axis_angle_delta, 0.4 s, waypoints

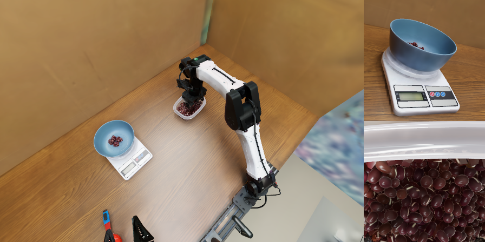R 454 -344 65, 0 4 -100, 2 -100 -4, 50. L 232 177 181, 93 -36 -9, -31 -88 35, 89. Camera 152 25 766, 33 -33 -88, -68 -73 1

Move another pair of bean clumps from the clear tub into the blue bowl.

right position: -0.6 0.5 -0.4; rotation: 0.54 0.71 0.45 1.3; gripper: 5.0
left position: 0.0 0.0 0.0; rotation: 0.32 -0.84 -0.44 0.1
